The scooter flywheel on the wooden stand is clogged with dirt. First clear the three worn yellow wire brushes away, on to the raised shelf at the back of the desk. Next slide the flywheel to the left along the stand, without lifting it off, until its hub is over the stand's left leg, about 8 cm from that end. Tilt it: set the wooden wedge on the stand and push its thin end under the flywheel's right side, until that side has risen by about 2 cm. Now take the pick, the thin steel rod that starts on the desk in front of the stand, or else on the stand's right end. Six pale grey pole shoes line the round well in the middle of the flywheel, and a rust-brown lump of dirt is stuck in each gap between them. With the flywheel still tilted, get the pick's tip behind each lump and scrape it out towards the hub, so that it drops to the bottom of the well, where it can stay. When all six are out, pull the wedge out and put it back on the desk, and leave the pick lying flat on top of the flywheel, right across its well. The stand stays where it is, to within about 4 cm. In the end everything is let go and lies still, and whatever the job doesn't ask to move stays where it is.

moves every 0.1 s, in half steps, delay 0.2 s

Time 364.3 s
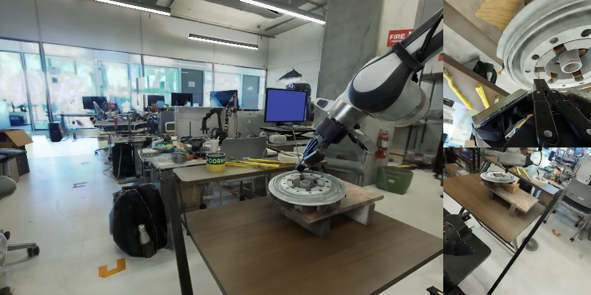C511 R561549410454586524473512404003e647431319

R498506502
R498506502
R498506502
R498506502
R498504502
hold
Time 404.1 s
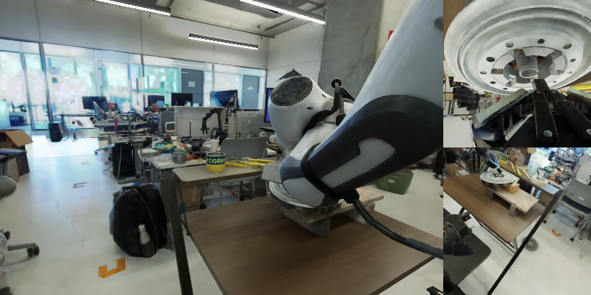C511 R561551402537564567414497551003e564467254

R498502504
R500502504
R502502504
R502502504
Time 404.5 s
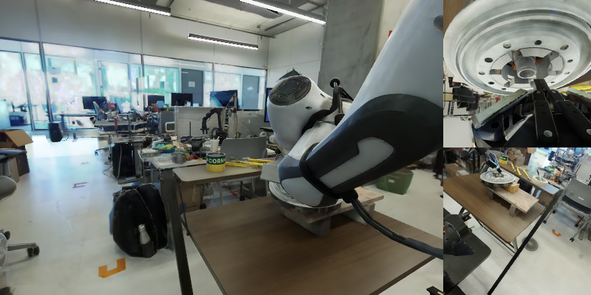C511 R560551402537564567414497550003e564467254

R502502504
R502502504
R498490504
R496480504
R506466504498500498497
R518458503
R536462491494502498497
R551470478490502498497
R555486450488502498497
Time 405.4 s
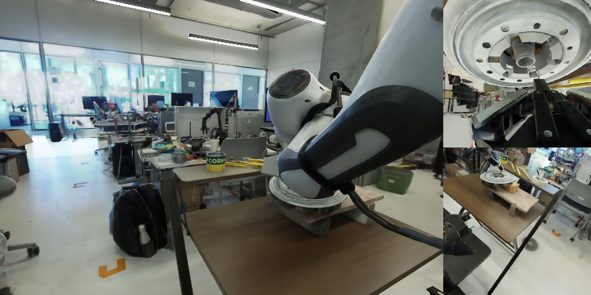C511 R561547403538563568414498550003e564466254

R552496428488502498497
R539504415490500500497
R531510409492498500497
R522516427494498502497
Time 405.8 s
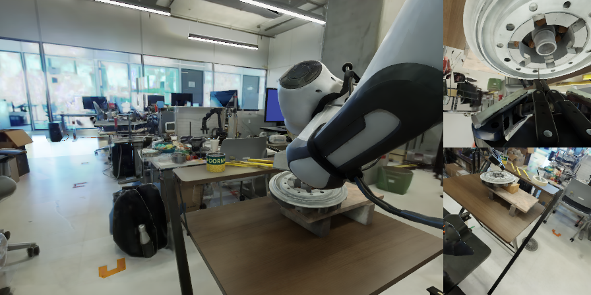C511 R568544402541564565414502552003e564463254

R514520448494498504497
R509518468496498506497
R505514482498498506497
R502510486498498508497
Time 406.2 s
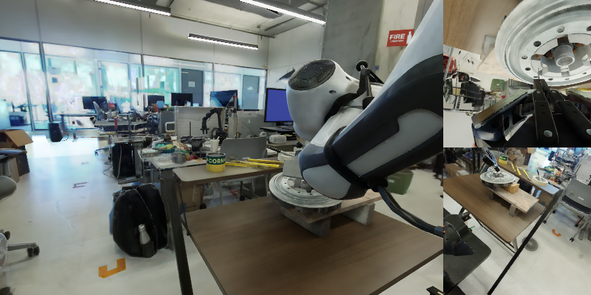C511 R572546393543565563415506552003e564461247

R498506488498498508497
R498506488500496508497
R498506488500496508497
R498506488500498508497
R500504488498498508497
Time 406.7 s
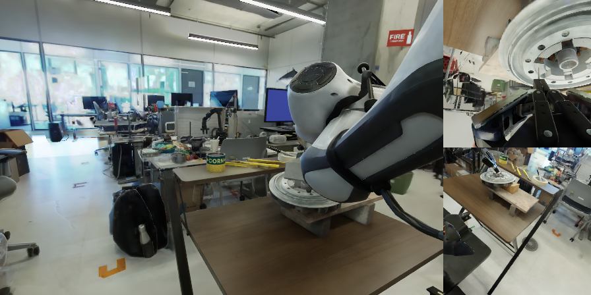C511 R573546393543565563415506552003e564461246

R498502490498500506497e504474504
R498498494
R498498496
hold
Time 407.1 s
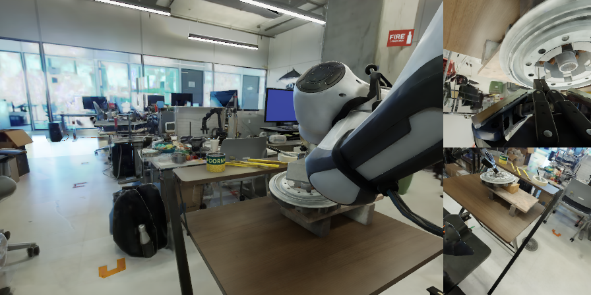C511 R573547391540566563414504551003e565459246

hold
R502502504
R502502506
R502502506
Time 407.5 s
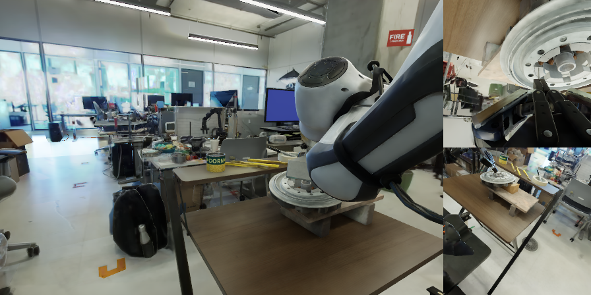C511 R572547390540567562414504551003e565456246

R502500506
R500500506
R498500504
R498500504
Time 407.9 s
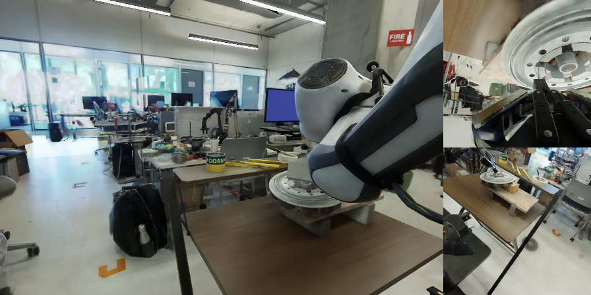C511 R573547391540567562414504551003e565456247

R498500502
R498500502
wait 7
R500504502
R500508502
R502514504
R502520504
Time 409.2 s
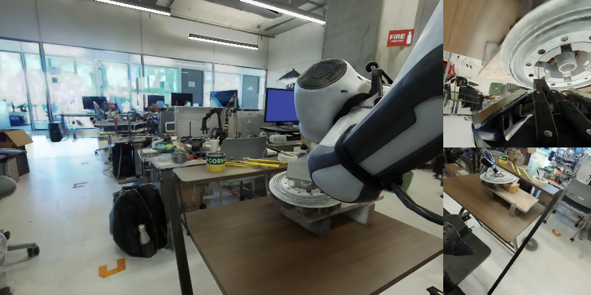C511 R572547391540567563414504551003e565457247

R502520506
R500516506
R500510506
R500504504
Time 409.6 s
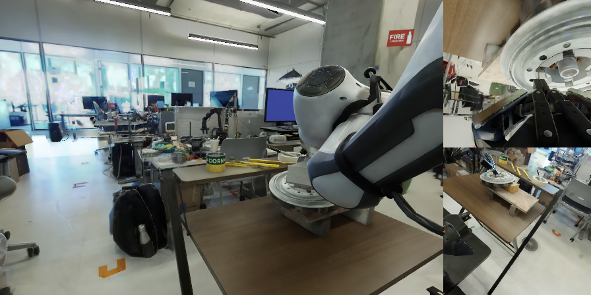C511 R573550391541567563414504551003e565458247

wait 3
R496502504
R492504508
R486504512
R482504515
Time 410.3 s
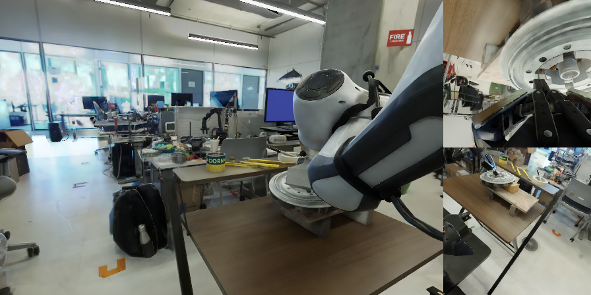C511 R573550392541566563414504551003e565459248

R475504519
R469504523
R469504521
R478504517
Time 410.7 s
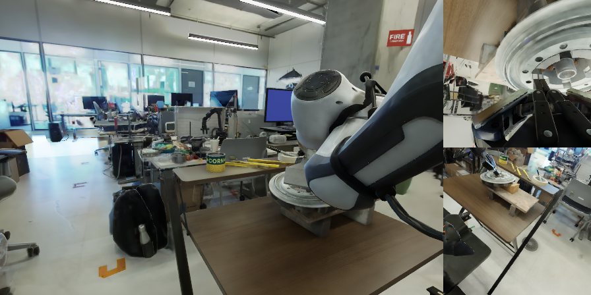C511 R572551393540566563414504551003e565459249

R490504508
R498504502
hold
R504502494
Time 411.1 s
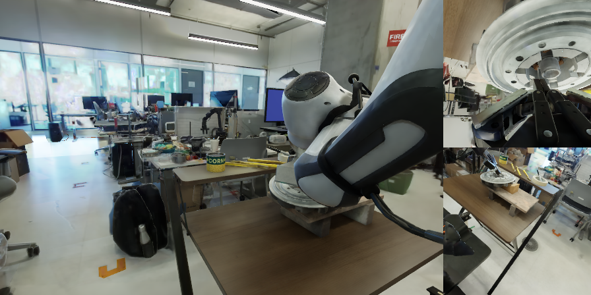C511 R567551397538566564413502550003e564461252

R504502494
R504500494
R502500496
R502496498
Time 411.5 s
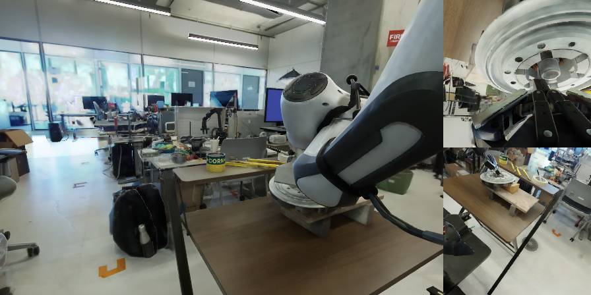C511 R567551397539566564414502550003e564462252

R502496500
R502494502
R502494502
R502496500
